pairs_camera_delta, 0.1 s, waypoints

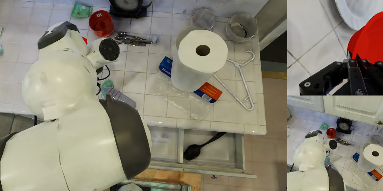R -272 -176 841, -50 -11 86, -66 -60 -46, 3. Camera 860, 0 -26 -97

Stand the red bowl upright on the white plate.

position x=-60 y=+29 z=-8 rotation rx=+0.0 ry=+0.3 rz=+1.0 grip=-2
